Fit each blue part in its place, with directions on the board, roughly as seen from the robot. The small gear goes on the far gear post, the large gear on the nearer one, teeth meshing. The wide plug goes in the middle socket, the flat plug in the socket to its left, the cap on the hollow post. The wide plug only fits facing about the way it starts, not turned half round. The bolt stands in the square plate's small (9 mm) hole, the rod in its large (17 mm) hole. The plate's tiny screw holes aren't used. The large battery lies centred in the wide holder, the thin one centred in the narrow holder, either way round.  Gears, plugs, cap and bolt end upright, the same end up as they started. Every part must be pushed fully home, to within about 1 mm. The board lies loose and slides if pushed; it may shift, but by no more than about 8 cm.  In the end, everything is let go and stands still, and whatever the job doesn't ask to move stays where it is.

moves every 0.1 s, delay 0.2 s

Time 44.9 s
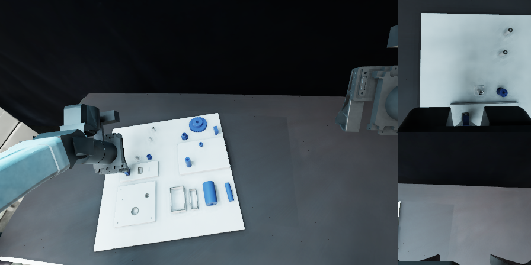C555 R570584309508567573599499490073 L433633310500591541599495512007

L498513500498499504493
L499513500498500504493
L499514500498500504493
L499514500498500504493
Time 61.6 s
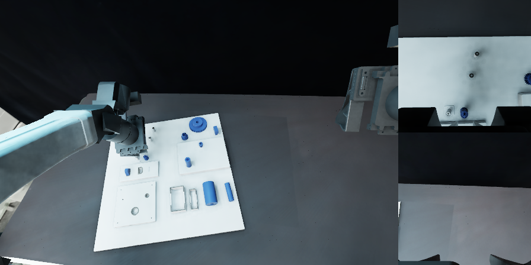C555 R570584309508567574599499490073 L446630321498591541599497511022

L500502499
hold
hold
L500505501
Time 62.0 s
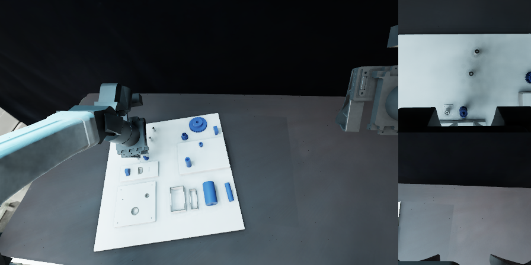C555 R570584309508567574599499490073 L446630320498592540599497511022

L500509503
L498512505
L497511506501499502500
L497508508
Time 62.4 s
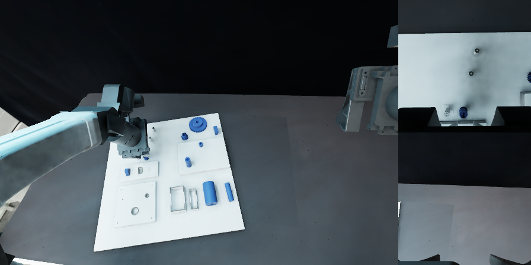C555 R570584309508567574599499490073 L446633320497592539599499511022

L497504507503499501500
L498504508
L498505507
L497507508
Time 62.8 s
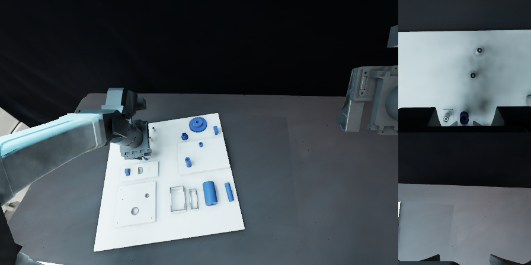C555 R570584309508567574599499490073 L446635321496592539599500511022

L497506507
L497503505
L497501504
L497500504
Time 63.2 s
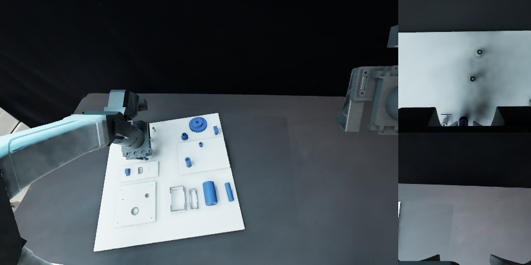C555 R570584309508567574599499490073 L446637322496592539599500511022

L497499504
L497499503
L498499503
L498500502
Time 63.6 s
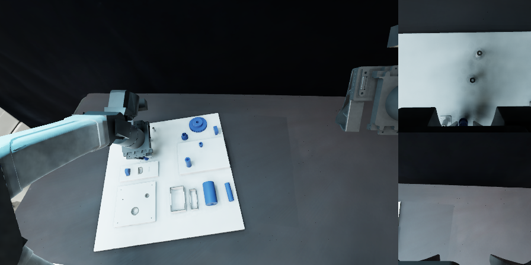C555 R570584309508567574599499490073 L446637322496592540599499511022

hold
hold
hold
hold
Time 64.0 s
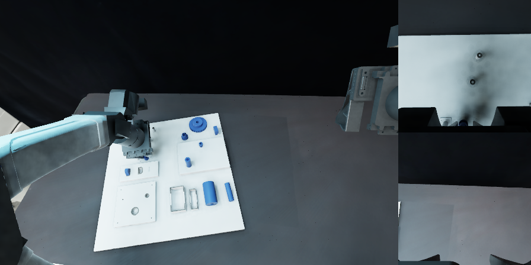C555 R570584309508567574599499490073 L446637323496591541599500511022

L499500499499500500478
L499500499499500500478
L500500499500500500489
L500500499500500500489
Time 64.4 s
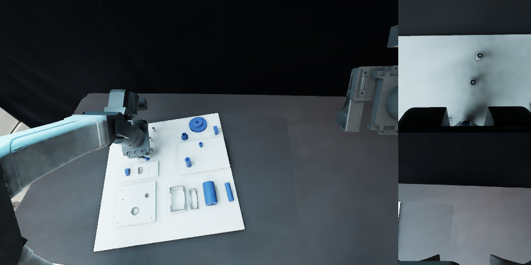C555 R570584309508567574599499490073 L446637323496591541599500512011

L500500499500500500489
L501496501501500500490
L503491502503501500490
L503485504505501500490
L503480505507500499490
L500471504507500499490
L498462503506500499490
L495458502505501500490
L492458501504501500490
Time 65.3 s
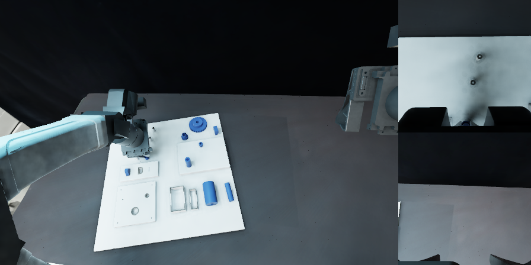C555 R570584309508567574599499490073 L446635323496590543599499512011

L492464502504506500490
L492470500504511500490
L492479499503513500490
L493485499503512499490
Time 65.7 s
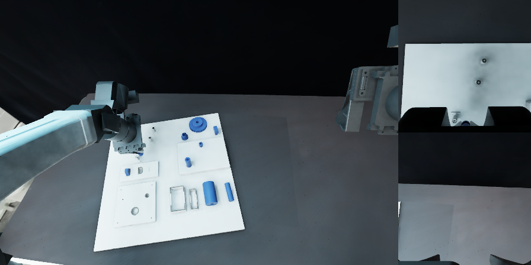C555 R570584309508567574599499490073 L442629323494590544599501511011

L497488499503511499490
L502491499503509498490
L505494499503507497490
L506496500504505497490
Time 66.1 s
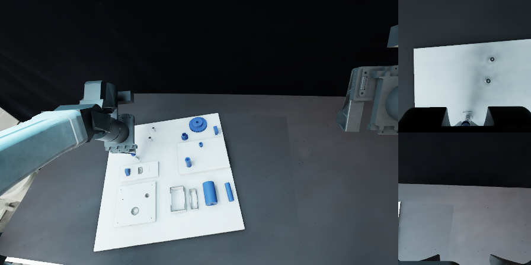C555 R570584309508567574599499490073 L437629323495590543600503504011

L505496503505504497490
L506496504505504497490
L506495506505504496490
L506494506505503496490
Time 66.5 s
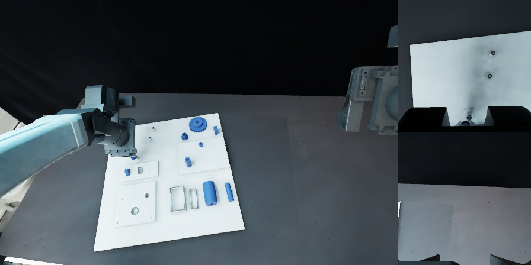C555 R570584309508567574599499490073 L437631321496591542600504502011

L506493505505503496490
L507493504504503497490
L507492504504503497490
L507491504504503497490
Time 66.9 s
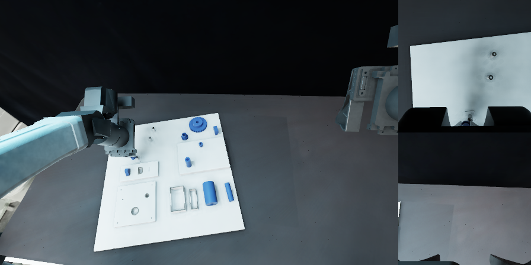C555 R570584309508567574599499490073 L437632321496590543600503502011

L507491504504503497490
L507492503503503497490
L505492503503503498490
L504493502503502499490
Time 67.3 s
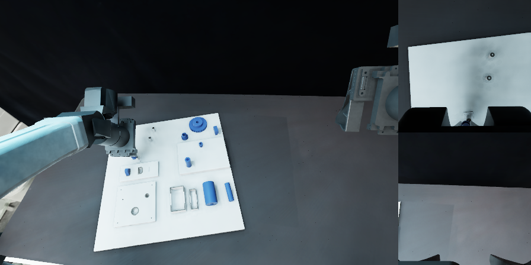C555 R570584309508567574599499490073 L438632322498590544600501501011

L502495501
hold
hold
L500502499
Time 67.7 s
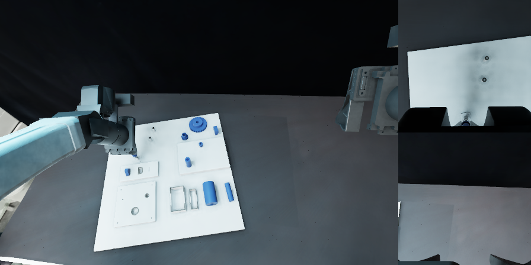C555 R570584309508567574599499490073 L439629323500588547600500499011

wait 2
L499502499
hold
L501503499499499500490
L502503500499498499490
L502505499
L502507499498499499490
L502509498497499499490
L502510498496499499490
L502512498496499499490
L502514497495499499490
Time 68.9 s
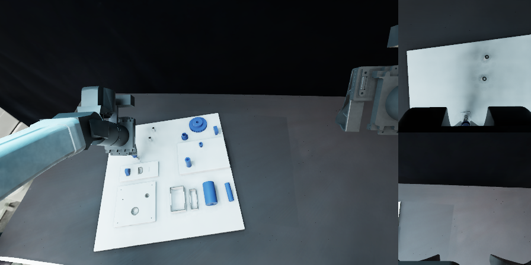C555 R570584309508567574599499490073 L439630322500588547600500499011

L502516497494499499490
L502517497494499499490
L502515497495499499490
L502512498496499499490
L502509500497499499490
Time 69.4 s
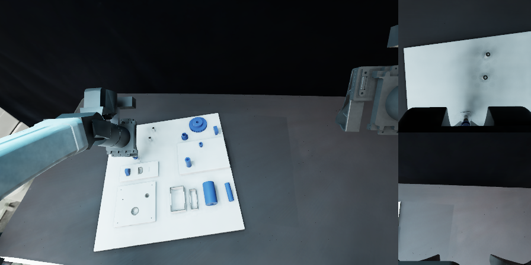C555 R570584309508567574599499490073 L439632322500590544600500499011

L502509502498499499490
L502509504499499499490
L502509505
L502509504
L501509502497500500490
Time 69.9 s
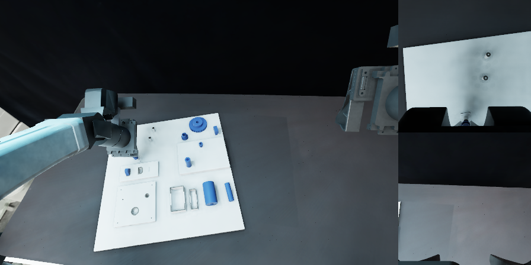C555 R570584309508567574599499490073 L439632322500589545600500499011

L501509501496500500490
L501509501496501500490
L501507500496501500490
L501502500
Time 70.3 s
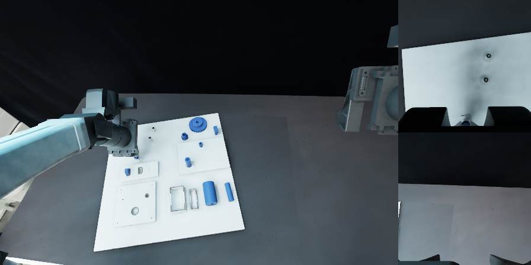C555 R570584309508567574599499490073 L439634323500590544600500499011

L501502499
L501502499
L501502499
L501502499
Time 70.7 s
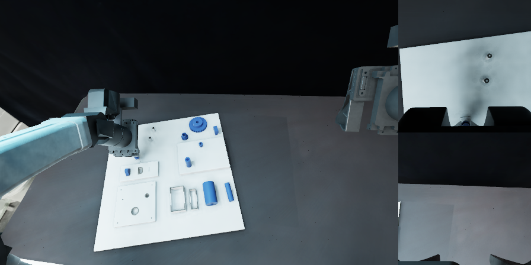C555 R570584309508567574599499490073 L439634323500590543600500499011

L501502499
L501502499
L501502499
L501502499
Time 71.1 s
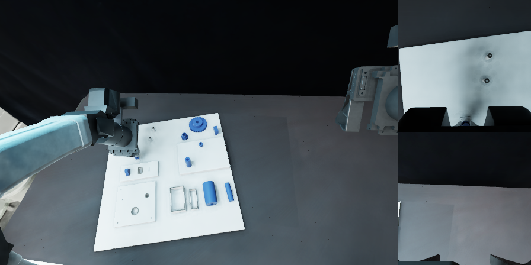C555 R570584309508567574599499490073 L439634323500591542600500499011

L501502499
L501502499
L501502499
L501497499500500500540
L501492500500500500540
L501482500500500500535
L501470501502500501513
L503458506503500501500
L505452506504500501500
